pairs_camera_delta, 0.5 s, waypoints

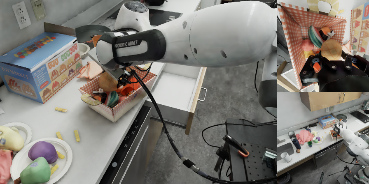R -109 -48 872, -30 56 78, -73 -65 18, 77. Camera 819, 0 -76 -65

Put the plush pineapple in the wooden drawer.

position x=+6 y=-22 z=-25 rotation rx=+0.2 ry=+0.2 rz=-0.5 grip=-40
